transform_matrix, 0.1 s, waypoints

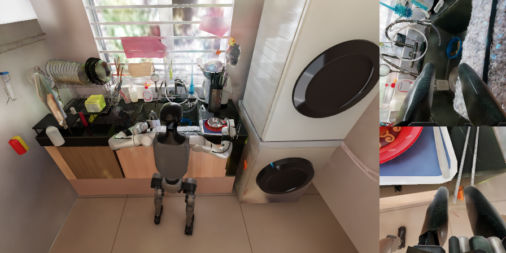R 316 -381 46, 70 -22 -68, -4 -96 27, 17. L 281 166 131, 83 -42 -35, -48 -23 -85, 28. Camera -713 -182 886, 79 9 -61, 12 -99 0
right matrix: 0.710 -0.043 0.703 0.316 0.157 -0.963 -0.218 -0.381 0.686 0.265 -0.677 0.046; gripper: 0.017
left matrix: -0.277 -0.478 0.834 0.281 -0.875 -0.234 -0.425 0.166 0.398 -0.847 -0.353 0.131; gripper: 0.028

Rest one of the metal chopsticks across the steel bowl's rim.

right matrix: 0.758 -0.180 0.627 0.306 -0.083 -0.980 -0.181 -0.387 0.647 0.085 -0.757 0.039; gripper: 0.018
left matrix: -0.275 -0.477 0.835 0.281 -0.875 -0.236 -0.423 0.166 0.399 -0.847 -0.352 0.130; gripper: 0.029
